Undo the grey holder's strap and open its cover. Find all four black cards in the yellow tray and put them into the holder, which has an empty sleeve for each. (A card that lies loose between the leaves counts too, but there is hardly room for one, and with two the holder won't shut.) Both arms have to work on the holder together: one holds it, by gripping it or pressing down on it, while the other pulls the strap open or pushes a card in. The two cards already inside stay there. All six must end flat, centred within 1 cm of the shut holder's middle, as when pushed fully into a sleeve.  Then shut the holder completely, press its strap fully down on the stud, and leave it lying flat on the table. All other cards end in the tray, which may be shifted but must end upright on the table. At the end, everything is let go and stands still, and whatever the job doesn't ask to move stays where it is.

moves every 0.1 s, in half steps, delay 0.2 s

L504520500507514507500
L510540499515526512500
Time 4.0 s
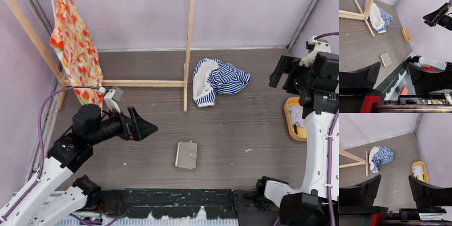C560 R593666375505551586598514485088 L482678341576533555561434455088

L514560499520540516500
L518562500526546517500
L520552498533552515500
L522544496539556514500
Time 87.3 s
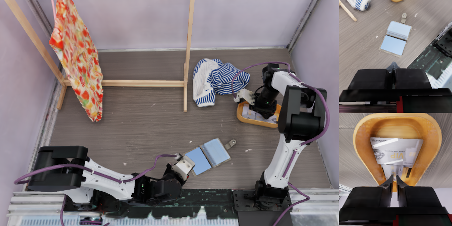C560 R598737379497600498526503596009 L512728317561548564572500431000

hold
hold
hold
hold
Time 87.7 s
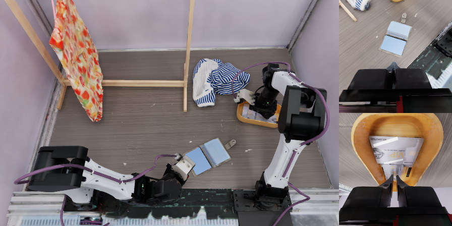C560 R599737379497600498526503596009 L512728317561548564572500431000

R501498506500500500526
R503496510500500500526
R503496514500502500540
R504498517500502500526
R503504510498502500519
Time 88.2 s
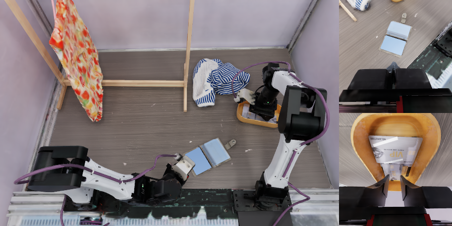C560 R599736380498600499526501596041 L512728317561548564572500431000

R502510502
R500520496494502499500
R500526496494502501500
R500530496494502501500
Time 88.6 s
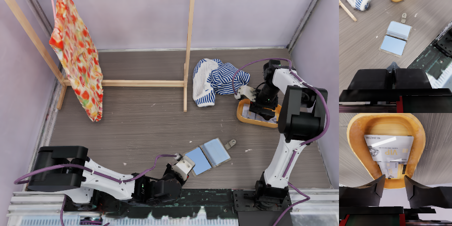C560 R599734382498600501526500596059 L512728317561548564572500431000

R498534496494502501500
R498534496494502501500
R498532496494502501500
R499530494494502501500
R499530494494502501500
R499530494494502501500
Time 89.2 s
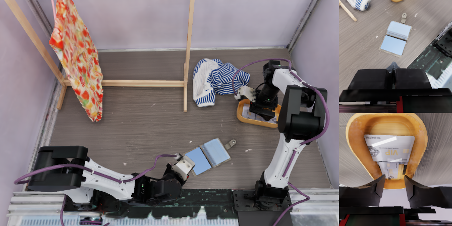C560 R599735382498600500526500596059 L512728317561548564572500431000

R499528494494502501500
R499526494
R498518496
R500508498
R498504496
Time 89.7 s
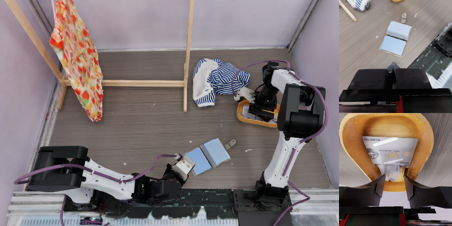C560 R599738381498600498527503596059 L512728317561548564572500431000

R498504496
R500502496
R500502498
hold
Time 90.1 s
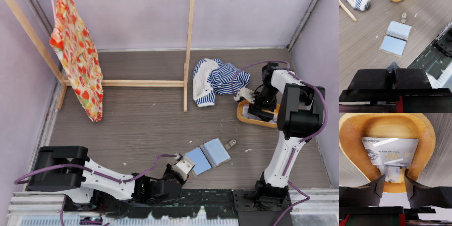C560 R599738381498600498527503596059 L512728317561548564572500431000

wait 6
R498500498500498500495
R498500498500498500495
hold
hold
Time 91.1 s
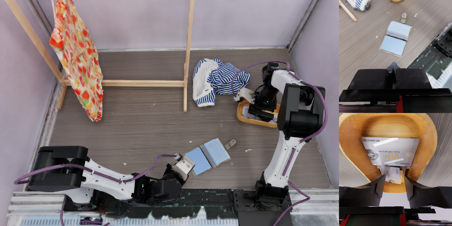C560 R599739381498600498527503596057 L512728317561548564572500431000

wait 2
R498500498500500500493
R498500498500500500493
R498500498498500500494
R496502496
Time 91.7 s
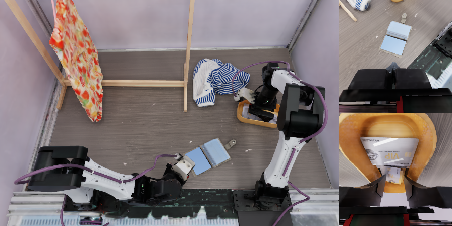C560 R599738381498600498527502596054 L512728317561548564572500431000

R496502496
hold
R498502500500500502492
R498502500500500502492
R498502498500500502494
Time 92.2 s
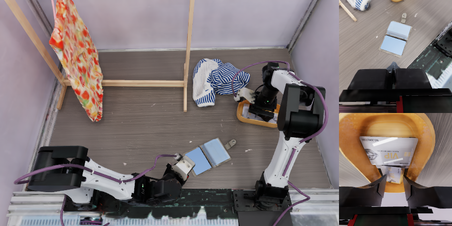C560 R600738382498600499527502596051 L512728317561548564572500431000

R496502498
R496502498
R496502498
R496502498
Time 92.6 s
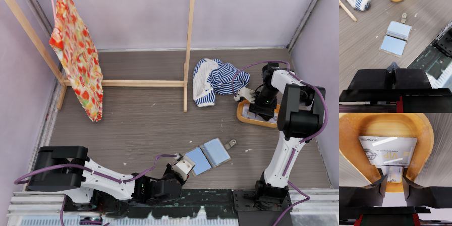C560 R600738382499600499527501596046 L512728317561548564572500431000

R496502498
R496502498
R496502498
R496502498
R496502498
R496502498
R496502498
R496502498
R496502498
R496502498
R498502498
hold
R498496500
R500490502502500500500
R500484504504500498500
R501480506506500499500
R501480506506500499500
R501480506506500499500
R503480506506500497500
R503480508506500497500
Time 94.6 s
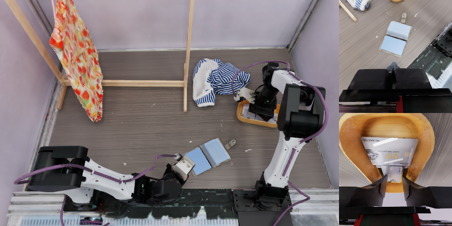C560 R599738381498600499527502596045 L512728317561548564572500431000

R505480509506500497500
R507482511507500495500
R509482511507500495500
R511482511507500493500
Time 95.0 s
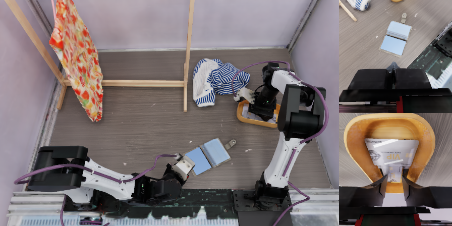C560 R598738381496600498527503596045 L512728317561548564572500431000

R511484511505500492500
R511490509505500492500
R511494507503500494500
R509496507
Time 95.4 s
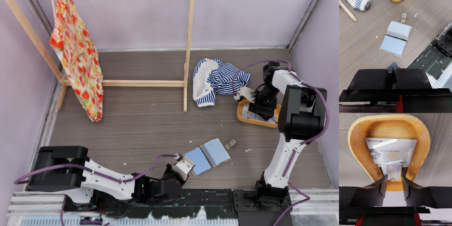C560 R598736381496600500527501596044 L512728317561548564572500431000

R505498509
R503498508
R501498508
R501498508
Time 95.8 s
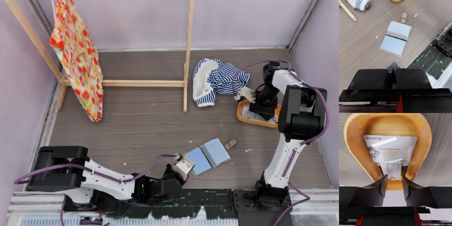C560 R599736381498600500527500596044 L512728317561548564572500431000

R499498506
R499498506
R499498506
R500498504
R500498504
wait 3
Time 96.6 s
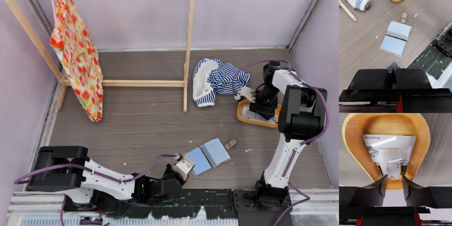C560 R599736382499600501527500596044 L512728317561548564572500431000

hold
hold
R498502496498500500513
R497502492496498502514
R497504488494498501525
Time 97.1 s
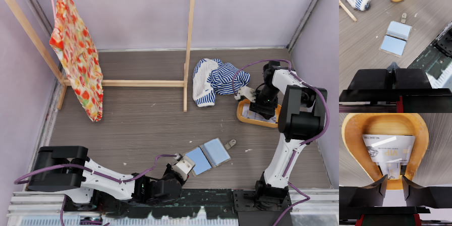C560 R599736382499600501527500596046 L512728317561548564572500431000

R495504485494498501516
R495504487494498501511
R497504490
R497504490
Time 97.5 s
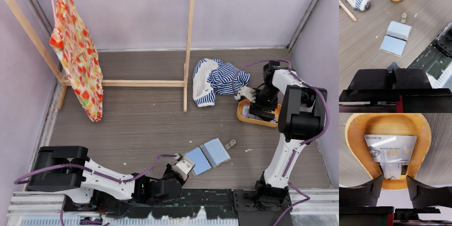C560 R599736381499600500527500596072 L512728317561548564572500431000

R497504490
R497510490
R499516492
R499522492
R499526492
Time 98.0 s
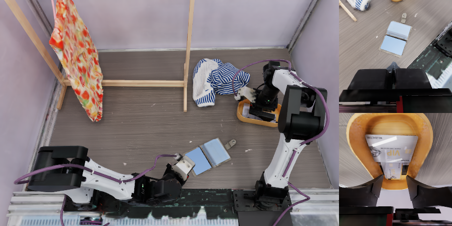C560 R599736381498600500527501596072 L512728317561548564572500431000

R499530492
R497536490
R497534490
R497534486494500501500
R497534486494500501500
R497534486494500501500
R497534486494500501500
R497534486494500501500
R497530486494500501500
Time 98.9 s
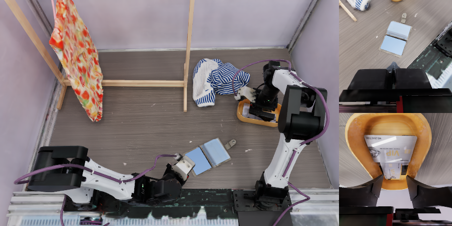C560 R599736382499600501527500596072 L512728317561548564572500431000

R497520492
R499516492
R499516492
R499516492
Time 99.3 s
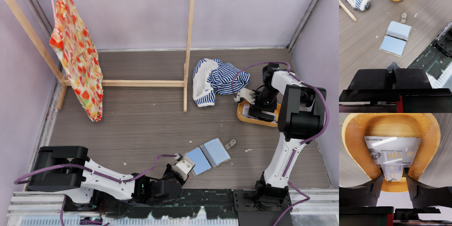C560 R599738381498600500526501596072 L512728317561548564572500431000

R497516492
R497516492
R497516492
R499516492
R499516492
R499516492
R497514492
R497516492496500502496
R497516492
R497514492
R497506494
R497506494
R499506494
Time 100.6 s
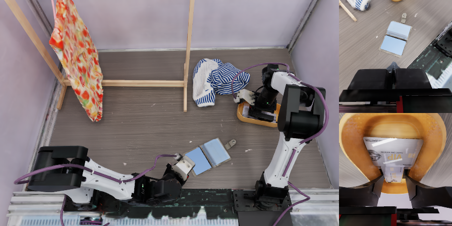C560 R599739381499600499526501597068 L512728317561548564572500431000

R499506494
R499506494
R497506494
R497506494
R497506494
R499506494
R499506494
R499506494
R497506494
R497506494
R497506494
R499506494496500502483
R499506494496500502483
R497506494496500502486
R497506494
R497506494
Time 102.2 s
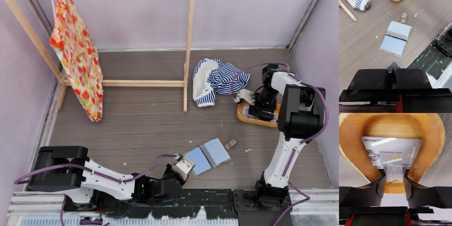C560 R600739381499600500526501597054 L512728317561548564572500431000

R500500500500500500500
R500500500500500500507
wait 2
R498492496
R496482496502500500500
R498472500
R500460504506500501500
R500442504504500500500
R500424504502500500500
R498406504500500502500
R501390512502500500500
R502402518506500499500
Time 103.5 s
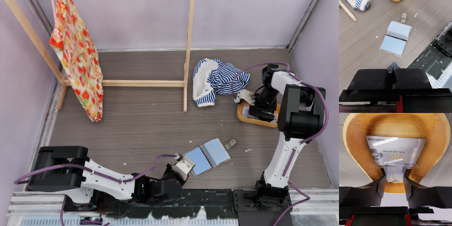C560 R599738379498600496526504596054 L512728317561548564572500431000

R503420514508500499500
R503438508508500499500
R503444512510500497500
R504444519514500497500
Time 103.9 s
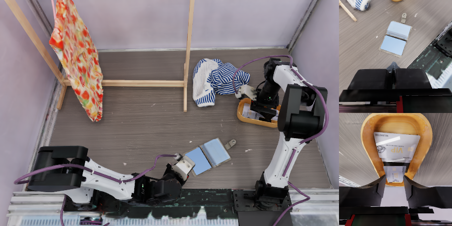C560 R599732379497600493526508596054 L512728317561548564572500431000

R506444523515500495500
R506448523515500495500
R506456519512500497500
R503474508508500497500
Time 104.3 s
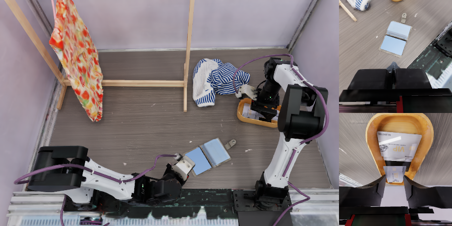C560 R599728380497600495526506596054 L512728317561548564572500431000

R502496500
R502508496
R502510496
R502510496
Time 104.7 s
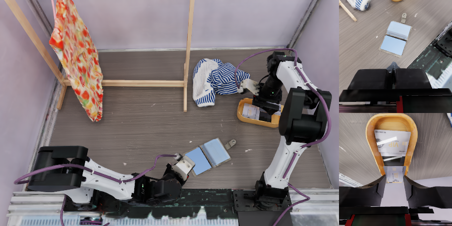C560 R599724382498600499526501597054 L512728317561548564572500431000

R502510496
R500510496
R500510496
R498510496
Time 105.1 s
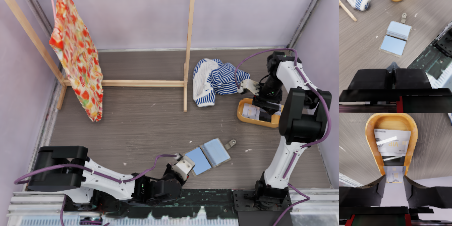C560 R599724382498600499526501597054 L512728317561548564572500431000

R498510496
R498510496
R498506500
R500504500
R500504502
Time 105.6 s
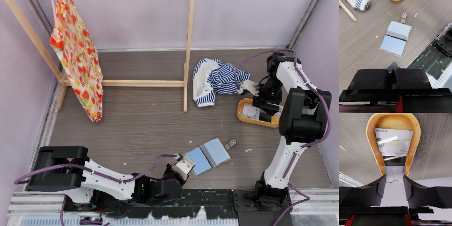C560 R599724381498600498526502597054 L512728317561548564572500431000

R500504502
hold
hold
hold
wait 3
